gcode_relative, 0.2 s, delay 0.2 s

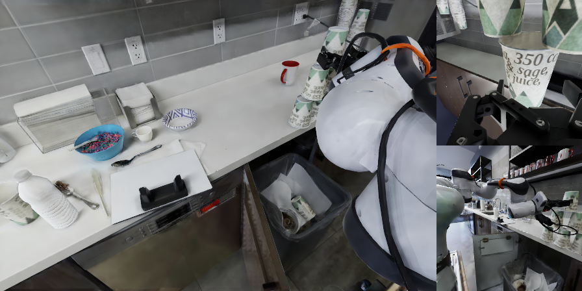R 619 -227 291, 83 -51 22, 52 86 3, 88. Camera 173 502 538, 66 -36 -66, -52 -85 -6

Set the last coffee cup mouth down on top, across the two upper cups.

G91 G1 X-8.8 Y5.9 Z2.2 A0.0 B0.0 C0.0 S88.2
